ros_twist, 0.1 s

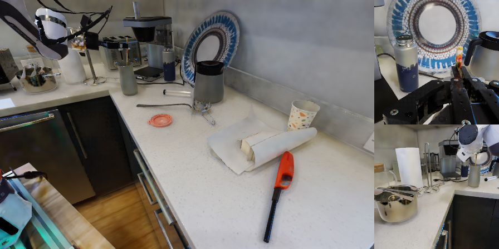R 664 184 242, 81 -56 -19, -57 -82 1, 6. Camera 67 -597 405, 68 48 -55, 57 -82 0

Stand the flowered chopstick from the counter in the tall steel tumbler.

twist: {linear: {x: -0.008, y: 0.008, z: -0.055}, angular: {x: 0.00, y: -0.03, z: -0.01}}
gripper: {position: 0.000}
